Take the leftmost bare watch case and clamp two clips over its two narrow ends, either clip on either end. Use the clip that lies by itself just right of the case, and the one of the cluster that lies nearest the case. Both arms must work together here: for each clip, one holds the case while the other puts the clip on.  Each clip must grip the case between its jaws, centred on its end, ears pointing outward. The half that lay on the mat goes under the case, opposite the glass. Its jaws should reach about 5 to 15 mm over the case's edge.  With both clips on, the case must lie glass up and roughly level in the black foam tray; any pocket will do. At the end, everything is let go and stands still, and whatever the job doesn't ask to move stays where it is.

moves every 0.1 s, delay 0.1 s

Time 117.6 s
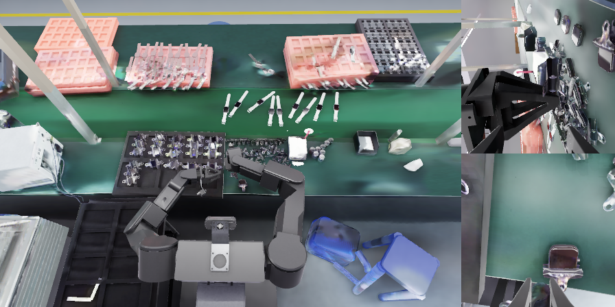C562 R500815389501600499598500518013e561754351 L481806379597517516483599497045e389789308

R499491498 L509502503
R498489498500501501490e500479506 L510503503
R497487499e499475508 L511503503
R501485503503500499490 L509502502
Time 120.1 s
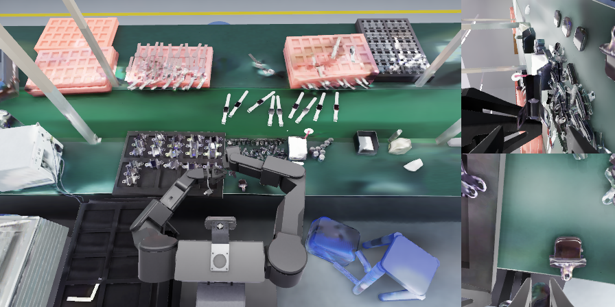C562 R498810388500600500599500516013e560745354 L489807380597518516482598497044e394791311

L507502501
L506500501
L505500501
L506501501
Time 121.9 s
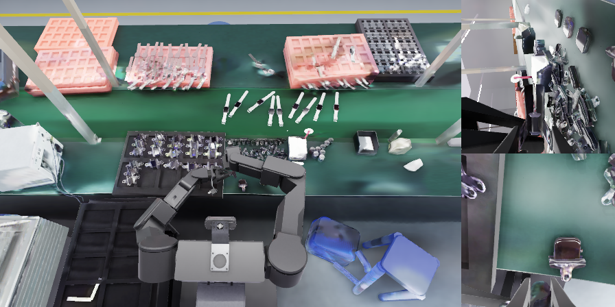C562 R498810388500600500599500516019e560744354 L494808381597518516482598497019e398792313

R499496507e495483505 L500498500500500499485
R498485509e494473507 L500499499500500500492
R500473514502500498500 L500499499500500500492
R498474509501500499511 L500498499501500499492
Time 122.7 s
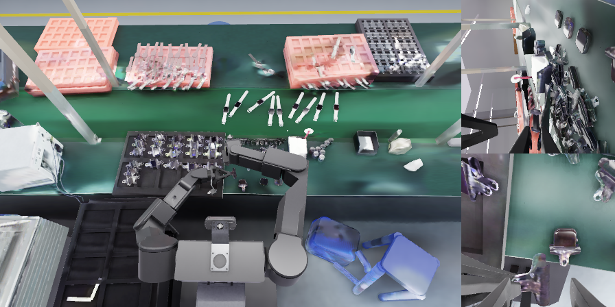C562 R499800389499600498599502516048e561732356 L492808380597518516483598497008e396791312

R521511487497501498500 L469495498
R515514484497499500500 L469492495
R517517482496499500500 L466494494
R515527485495500499500e508509497 L461497496
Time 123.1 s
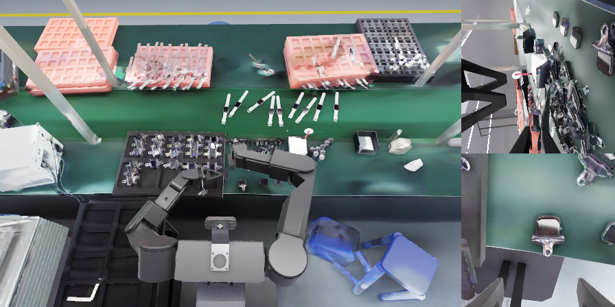C562 R506802385501600496599500516054e567731354 L480807378597518516482598496008e388788308

R507533490496500499500e499511499 L462495495
R505531494497500498500 L465494495
R502533495495500499500 L464495495
R500532497495500499500 L466495495
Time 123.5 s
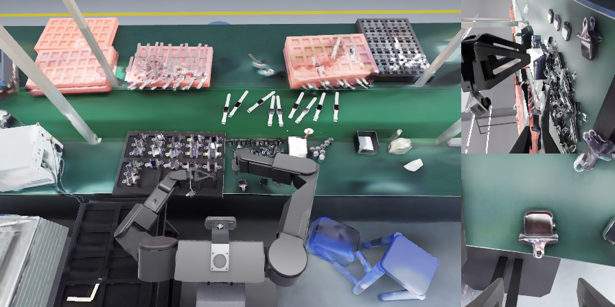C562 R510812381501600492599500517054e569735353 L466806376597518516482598496008e380784303

R501530499496502498500 L470496496
R496522498 L477497498
R494520497 L488498499
R495519497 L495499499
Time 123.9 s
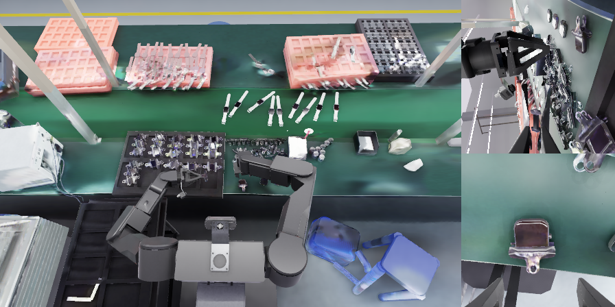C562 R512820382502599488599500515054e568740353 L457805375597518516482598497008e375781299

R496519496 L497499499
R495517497 L497499500
R494514498 L497499500
R495513498 L497499500
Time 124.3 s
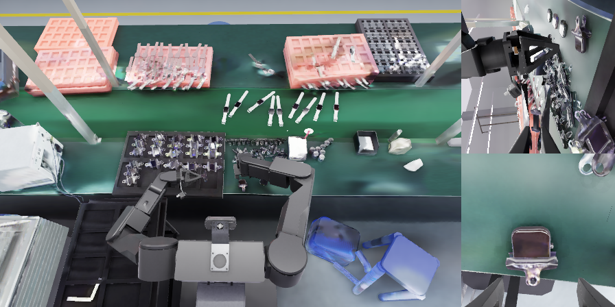C562 R512825381502599487599500514054e567743353 L457805375597518516482598497008e375781299

R495513497 L498499500
R496514497
R495513497
R495509498
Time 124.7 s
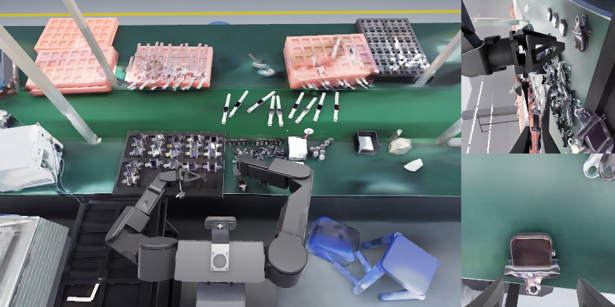C562 R511828381502599487599500514054e566744353 L456805375597518516482598497008e375781299

R495506498
R495505498
R495505498
R495505498
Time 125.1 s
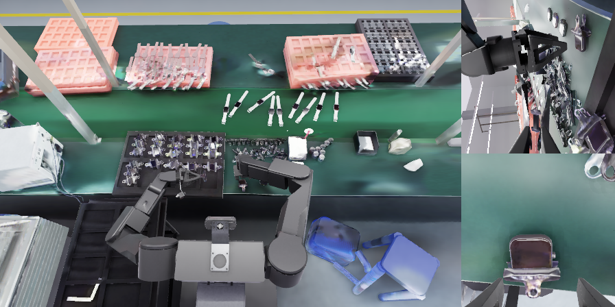C562 R512828381502599487599500514054e566745353 L456805375597518516482598497008e375781299

R496505498
R499503499
hold
hold
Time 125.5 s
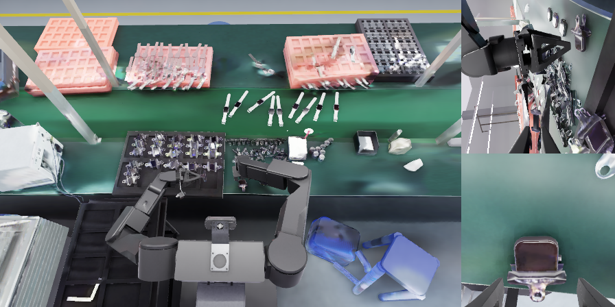C562 R510830381502599487599500515054e565746353 L456805375597518516482598497008e375781299

hold
R499507499500498500500
R498513498
R499514496499499500500
R499511497
R500508500
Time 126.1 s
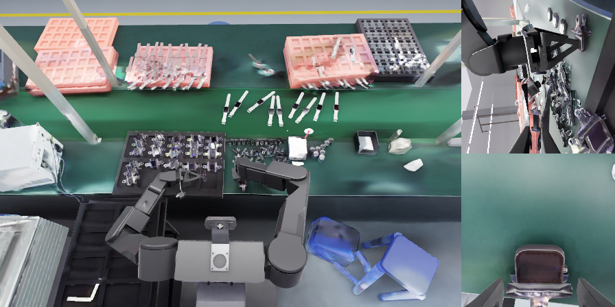C562 R510834380502599487598500518054e564748352 L456805375597518516483598497008e375781299

R500508500
R500508498
R500508498
R500508499
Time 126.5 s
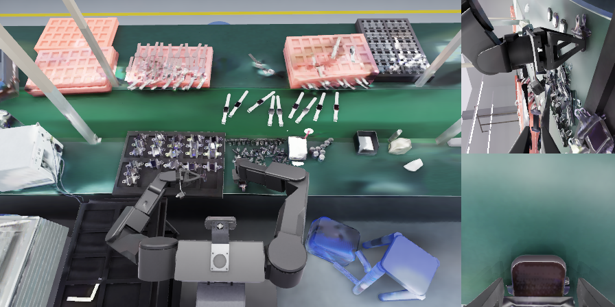C562 R510837380502599487598500517054e563750352 L456805375597518516483598497008e375781299

R499506500
R500502499
R500500500
hold
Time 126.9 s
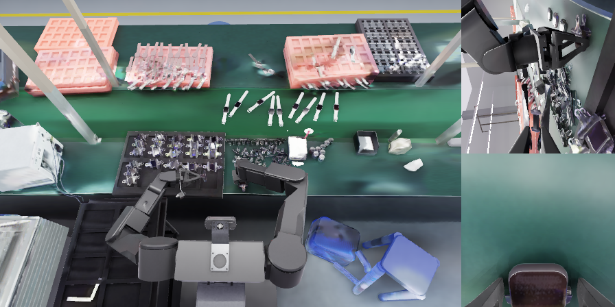C562 R510839380502599487598500517054e563752352 L456805375597518516483598497008e375781299

hold
R500500500500499500474
R500500500500499500474
R500500500500500500486
R500499500500500500493
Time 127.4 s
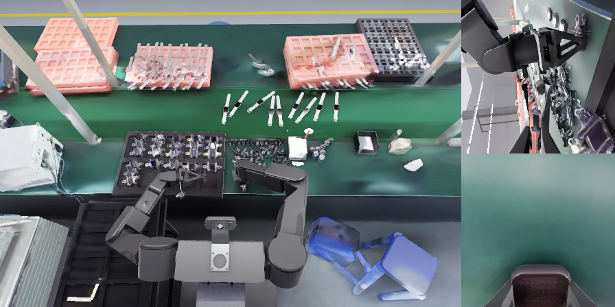C562 R510839380502599487598500518036e563751352 L456805375597518516483598497008e375781299

R500499500500500500493
R500499500500500500493
R499493500
R500488500
R500474501
R500461503
R500462505
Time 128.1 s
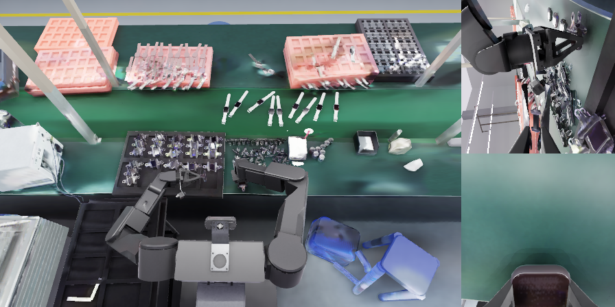C562 R509834379503599486598499519036e563749352 L456805375597518516483598497008e375781299

R505480503500477504490
R506494500498455506490
R514498504500450504490
R513497507500451505490e509487500
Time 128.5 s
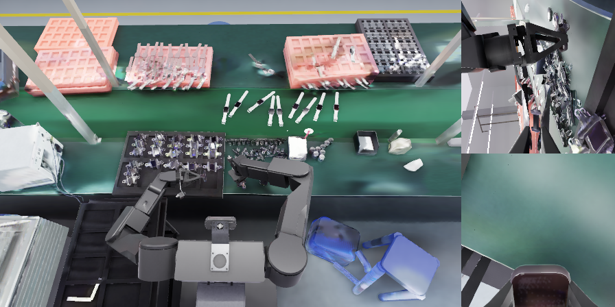C562 R506827378501599486584507553036e565741354 L456805375597518516483598497008e375781299

R514497510501453505490e504490500
R513498510500453506490
R509488514503470506490 L515501502
R502478518506489506490 L529501504
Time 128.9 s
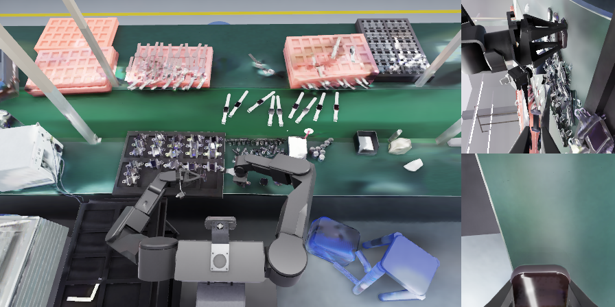C562 R507828376501599485517514598036e566737354 L456805375597518516483598497008e375781299

R498478511505494506490 L531500502
R495476508505493507490 L539497500501503499492
R497475508505490509490 L540499502
R498477508504493507490e515493496 L535498501502503500492
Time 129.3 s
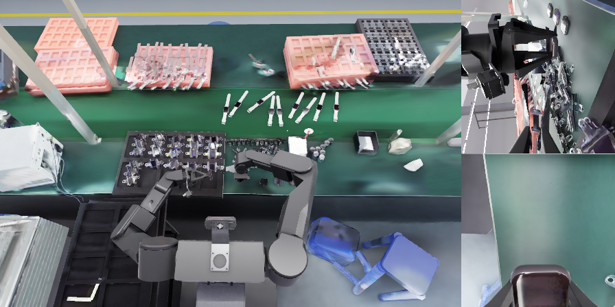C562 R506822380496600491501509600036e566733355 L463806377596519519482598495008e379783301

R499476510505495507490e515494496 L536498501502503499492
R496478506504493509490 L533501503
R498480505504493507490 L533501502
R500483508503497504490 L523500500
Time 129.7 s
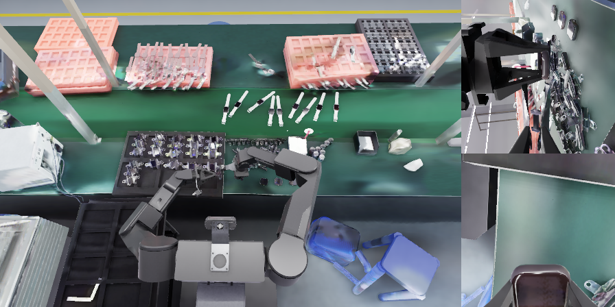C562 R503815381485599495486503599036e570731354 L477806378597518518483598496008e385787306

R502488506 L517502501
R504493505 L515504503
R504494504 L519503502
R504494505 L518503501
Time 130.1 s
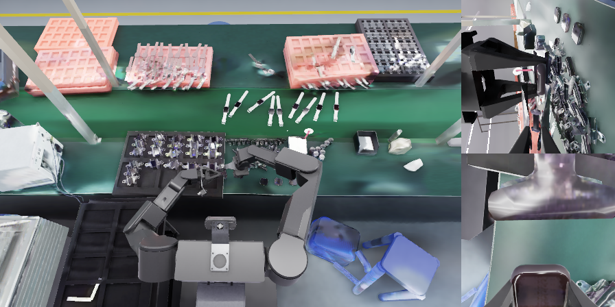C562 R502813382483599496483501599036e571729354 L482806379597517518483598496008e389788308

R503494505 L514504501
R503495504 L511504502
R501496502 L512504502
L513503502
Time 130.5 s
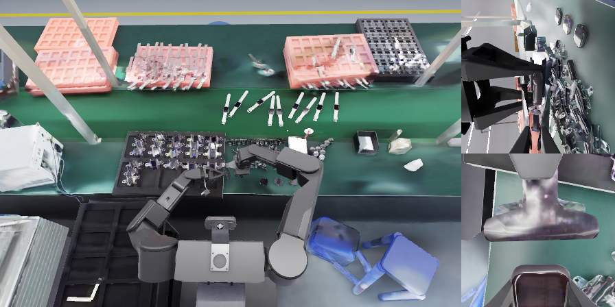C562 R503811383483598497484500599036e571729353 L486807379597517517483599496008e391790310

L513503501
L509502501
L506502500
L505502501
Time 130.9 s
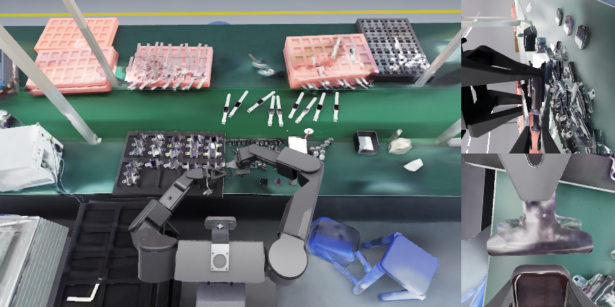C562 R503811383483598497484500599036e572729353 L488807379597517517483599496008e393790311

L505502500
L505502500
R500500500500500500504 L505502500
L504500500
R500500500500500500490 L503500500
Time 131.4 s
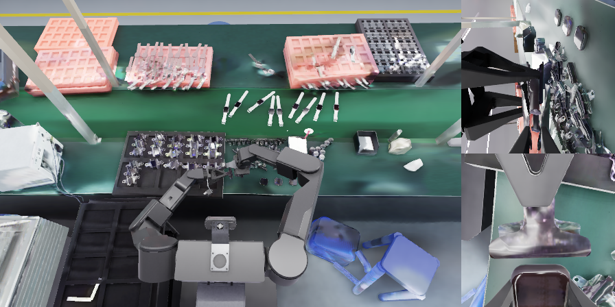C562 R503811383483598497484500599036e572729353 L489807379597518517483598496008e393790311

hold
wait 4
L502500501
L505500501
L507501501
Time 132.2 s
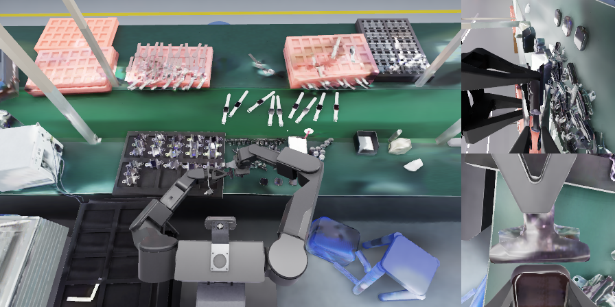C562 R503811383483598497484500599036e572729353 L490807380597518517482598497008e394790312

L507501501
L506502501
L505502502
L503501501
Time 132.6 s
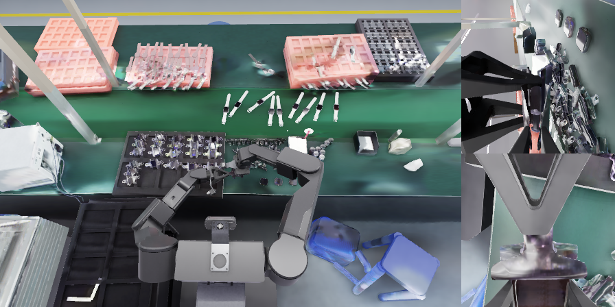C562 R503811383483598497484500599036e572729353 L492808380597518517483598497008e396791313

hold
hold
hold
L500501500500500500514
hold
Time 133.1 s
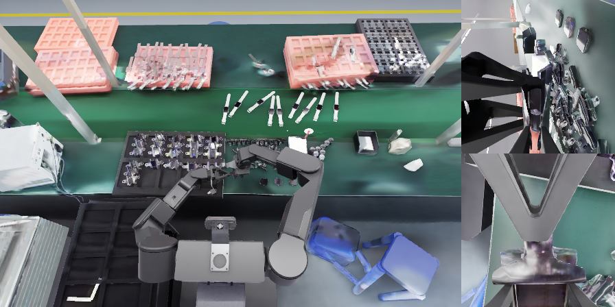C562 R503811383483598497484500599036e572729353 L493808380597518517483598497008e397791313

hold
L500500500500500500491
L500500500500500500492
hold
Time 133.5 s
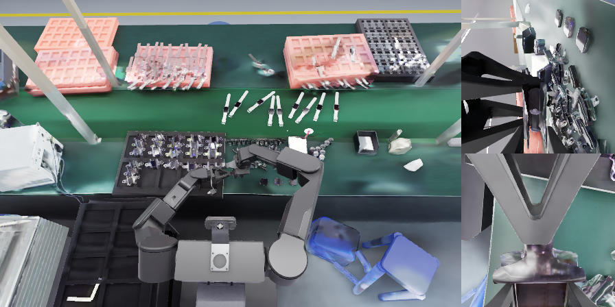C562 R503811383483598497484500599036e572729353 L493808380597518517483598497014e397791313

hold
hold
L498500500500500500511
L497500500500500500511
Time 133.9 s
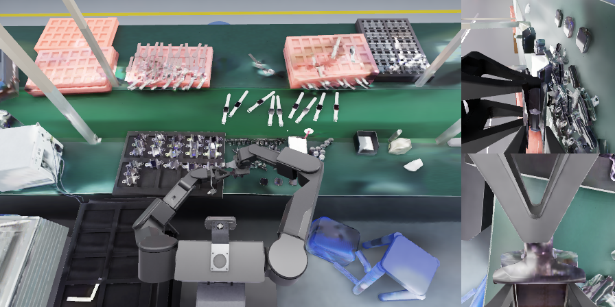C562 R503811383483598497484500599036e572729353 L493808380597518517483598497015e396791313

L486498498500500500512
L474496496500500500507
R492502501500506499490 L463494494500499501520
R484503501500512498490 L457492493500499500517
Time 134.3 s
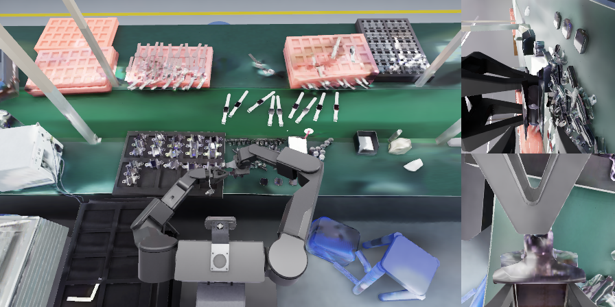C562 R503811383483598497486500599036e571729353 L489808379597518516482598497032e394790312

R479504497499510498490 L461490492500499499509
R472505492498509499490 L464490492
R467507491498510499490 L463488489
R470508490497508499490 L464489490
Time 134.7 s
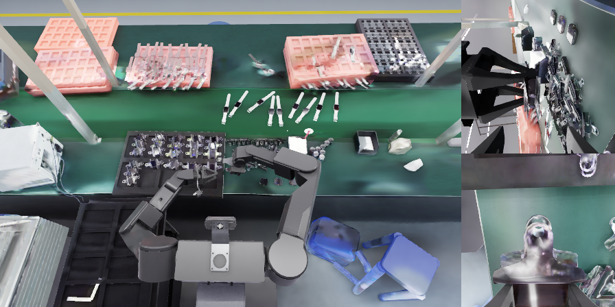C562 R499811386486599501508500600036e569730354 L475805377597519516482598497045e384786306

R471507491497509499490 L463490490
R472507494498511499490 L464488489
R472507492498509499490 L464489490
R472507491498509498490 L463489490
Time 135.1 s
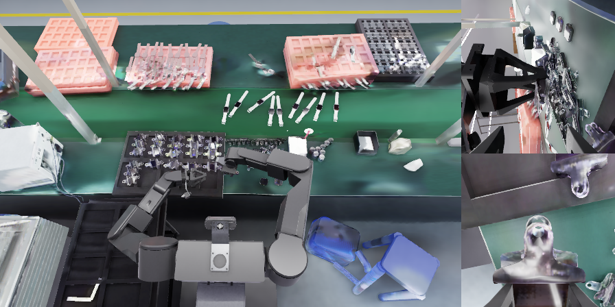C562 R491812386489599502525501597036e562733356 L461803374597519516482598497045e375780300

R471507493498511498490 L463489489
R471507493498510499490e477515502 L465490489
R472508493498510499490 L464490490
R473510495498512499490 L464488490
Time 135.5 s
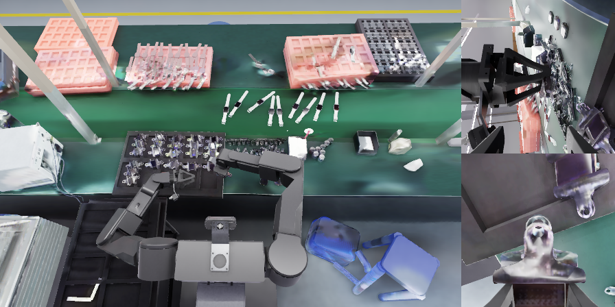C562 R483813385492600502542501591036e555736357 L448800370597518516482598497045e368775294

R474510495498511499490 L465490491
R473511494498510499490 L463490491
R475513494498511498490 L463490490
R476513495498511498490e469506500 L462493492
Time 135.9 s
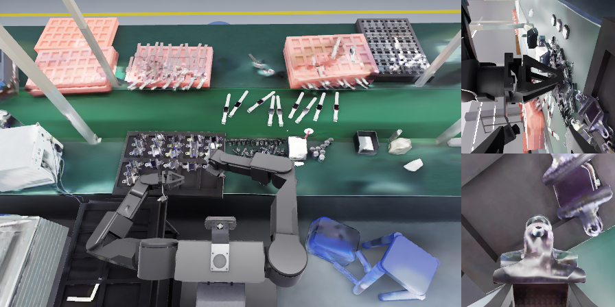C562 R476815385495600503558501582036e547739357 L436796367597517515483599498045e363769289

R482509494498505499490e478501500 L475496497
R485513497500506497490 L488498500
R487516499499512497490 L496498499
R482518495498511498490 L497497499
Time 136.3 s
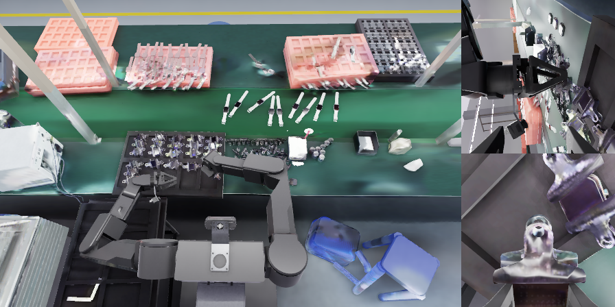C562 R471818386497600502569500572036e540741358 L429795365597518516482598497045e360765286

R485515491498505499490 L497498499
R488513493498504499490 L498498499
R491512497499506499490 L499499499
R489513494499505499490
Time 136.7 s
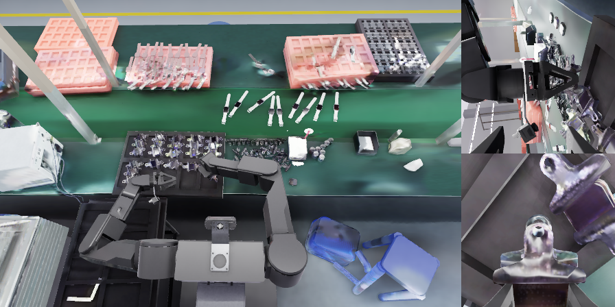C562 R468822386499600501577500564036e534744357 L428795365597518517482598497045e359765285

R488513492498504499490
R488511493499504499490
R489511494499504499490
R489511493498503500490e484504497
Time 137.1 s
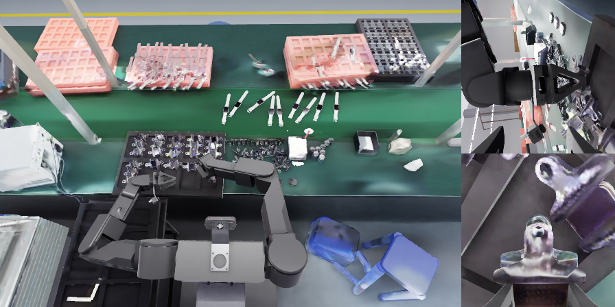C562 R466825385501600501581499558036e531746356 L428794365597518517482598497045e359764285

R490509494e487502498
R493505497
R495504496
R494503496
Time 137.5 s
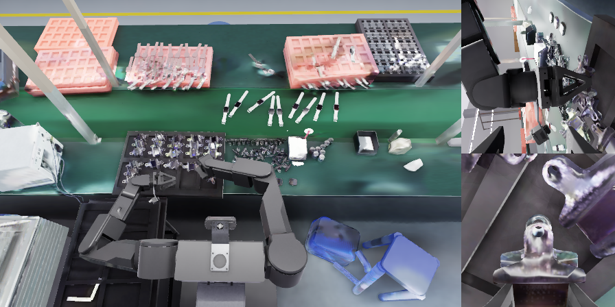C562 R465826385500600499583501555036e529747356 L428794365597518517482598497045e359764285

R494503495
R494504495
R495502497
R497502498
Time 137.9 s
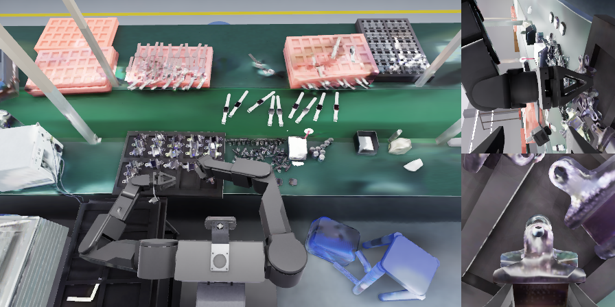C562 R464826384500600499583500556036e528747356 L428794365597518517482598497045e359764285

R500502499
R500502499
R500502498
R500501499
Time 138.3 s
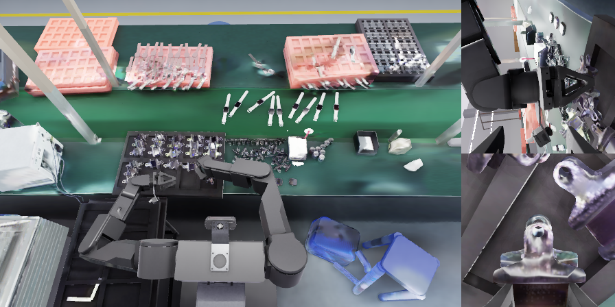C562 R464827384500600499583500556036e527747355 L428794365597518517482598497045e359764285

hold
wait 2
R499505501
R498510502
R499510502
